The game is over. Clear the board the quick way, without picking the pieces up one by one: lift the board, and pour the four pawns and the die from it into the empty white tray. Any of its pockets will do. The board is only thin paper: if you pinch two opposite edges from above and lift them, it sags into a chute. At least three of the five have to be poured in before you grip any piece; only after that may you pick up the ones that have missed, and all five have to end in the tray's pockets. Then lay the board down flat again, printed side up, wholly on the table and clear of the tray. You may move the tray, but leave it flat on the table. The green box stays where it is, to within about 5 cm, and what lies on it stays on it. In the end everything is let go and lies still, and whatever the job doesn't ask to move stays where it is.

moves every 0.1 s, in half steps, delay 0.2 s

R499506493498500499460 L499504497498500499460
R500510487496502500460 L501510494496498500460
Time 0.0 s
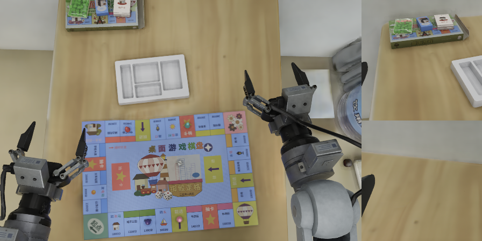C578 R550664313482528594598501519099e571657152 L447666283512526596599500488099e426643122

R501520473492502498460e539486482 L500518487493496501460
R498524465489502499469e549482476 L502522483491496500470e485490494
R495538450484502496481 L502532476487494500481e483488493
R493542442483502498491 L503538472483494502491
R495550429480504496500e525474454 L505546464479492500500
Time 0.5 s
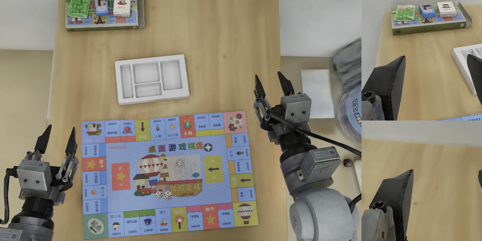C578 R551668309484533593599502517048e576655150 L447670281510531595600499490048e426643121

R497558421477506497500e532470453 L505550462479490500500
R493566415475504496500 L506558460478490499500e499494493
R494572413475504496500 L504564459478490499500e492496498
R495572420480504496500e516470457 L503568461479492500500
R495572425481504497500e525472466 L505574462479492500500
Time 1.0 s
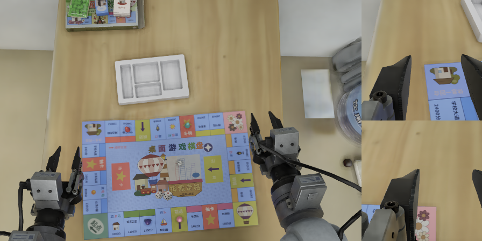C578 R551684289490553584599501511039e580649138 L448684271501549587600499499039e427641119

R496568435481502497500 L504568468482492499500
R496562444483504498500 L502560471486492501500e484502509
R499550456489504499500 L500552479490494502500e468500513
R497546464491502500500e530484495 L503544486493498501500
R500534475494500499500e540488506 L501534489
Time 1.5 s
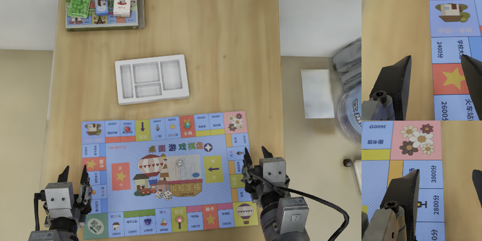C578 R550700273494565576600500508039e582643130 L448700263495562578600500507039e428641119

R500524484 L499524493496498500500
R498512492 L500514496e483500507
R499508493 L501504498e480498507
hold
hold
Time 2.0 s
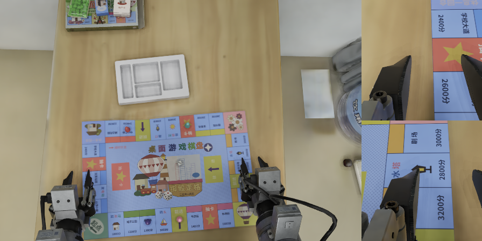C578 R550706268495567574600500507039e586641129 L449706261494565576600500508039e425642120

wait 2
R502506496 L501506498
R503512495498500499500 L502512496
R503512495 L502512496
R501510494e522496510 L502512496e481496506
R503512495e527494510 L502512496e478496507
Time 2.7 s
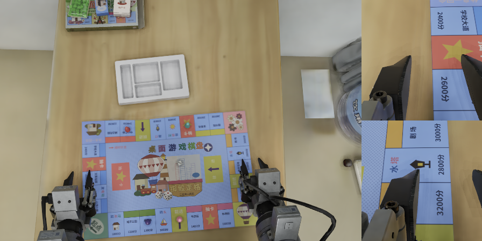C578 R550707268495568573600500507039e586641129 L449707260494565576600500508039e424641121

R501510498 L501510498
R500510500 L502510496
R500510500 L501512498
R500508500e518498512 L499512497
R499508502e524498515 L500510500
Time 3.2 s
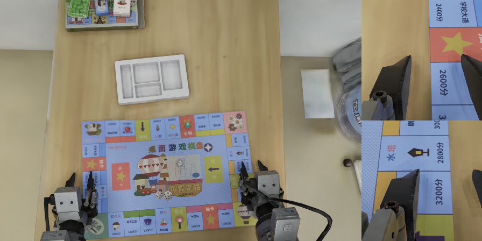C578 R551710266495568573600500507039e589640130 L449709260494564576600500508039e421641122

R500510504 L500510500
R499512502 L501512498
R499510502 L501512498
R500500500 L500500500
R500500500 L500500500
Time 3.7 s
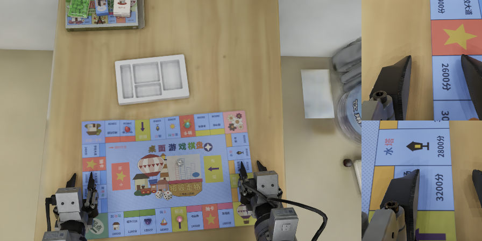C578 R551712266495568573600500507039e592640131 L449711260494564576600500508039e421641122

hold
hold
R500502500500500500461 L500502500500500500461
R500504500500500500461 L500502500500500500461
R502504501500500500473 L498504499500500500474
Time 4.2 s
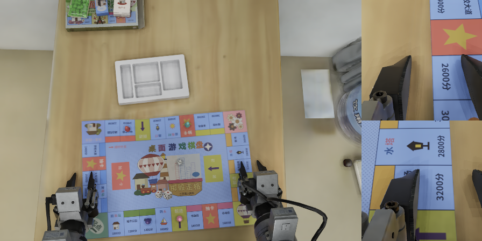C578 R551712267495568573600499507039e592640132 L449711260494564576600500508039e421642122

R502502501500500500492 L498502499500500500493
R502500501500500500492 L498502499500500500493
R502500501500500500492 L498502499500500500493
hold
hold
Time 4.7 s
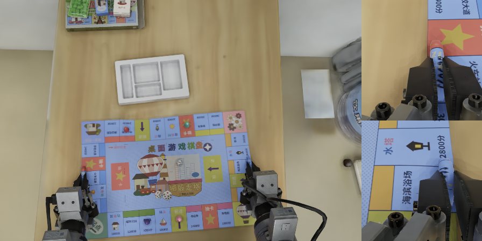C578 R550712267495568573600500507009e592640131 L449711260494564576600500507009e421641122

R500486500 L500486500
R500470500501500503492 L500472500501500498493
R497446501 L501446503502500496493
R496430500502500505492 L503430504503500495493
R494422503502500508492e531482501 L507420508504500493493
R494420503502500508492e539480507 L509422509503500490493e479490500
R492422507502498510492 L510422512504502488493e475492505
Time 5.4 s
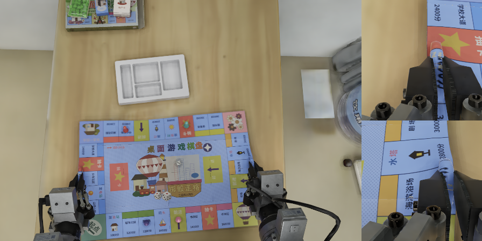C578 R550704266493569573600502507009e593638130 L449704259495565576600498508009e421640120

R489424508501498514492 L510422515504502488493
R496440520501500514492 L514436525503500486493
R496454532500500516492e541498538 L517450536504500484493e482518533
R501464553500500516492e548504562 L520462556504500484493e476532557
R508468566500498513492 L520468568503502486493
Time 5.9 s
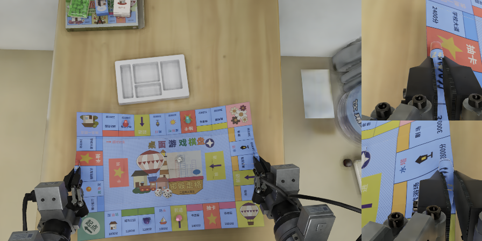C578 R548687268484568572599515508009e599636133 L452687263503565576599486508009e418640122

R508478552501500512492 L516478554502502488493
R507476554502502510492e527506555 L514478555502500488493e485530562
R503478558497500514492e536504569 L519476562499500486493e478532579
R506480548501500507492 L512478550502500492493
R503480529499500506492 L512478529501500494493
